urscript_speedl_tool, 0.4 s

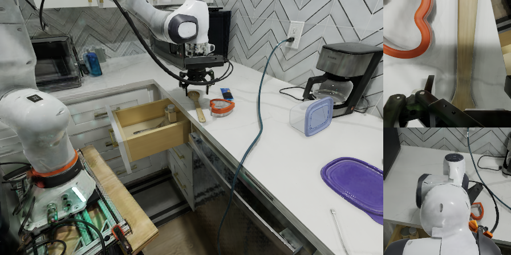R 15 364 776, 0 100 0, -99 0 -14, 87. Camera 418, -1 57 82, 100 2 0

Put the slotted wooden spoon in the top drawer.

speedl(in_tool([-0.005, 0.002, 0.067, 0.00, -0.01, -0.01]), a=5)
rq_move(111)
